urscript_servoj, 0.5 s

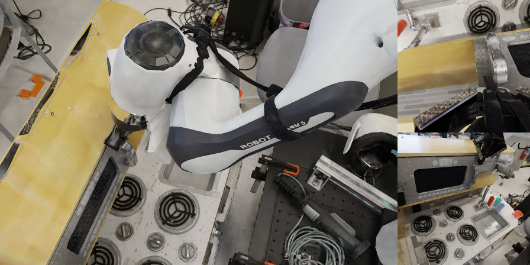R joints -20 14 23 -120 -22 151 27, 657 28 458, 32 -5 -94, 13 99 -1, 0. Camera 397 305 1090, 16 -46 -88, -94 -34 0
servoj([-0.3459, 0.2445, 0.4048, -2.0869, -0.3767, 2.6332, 0.4677])
rq_move(254)

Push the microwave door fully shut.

servoj([-0.4202, 0.1100, 0.4655, -2.2690, -0.2170, 2.7078, 0.1494])
rq_move(138)
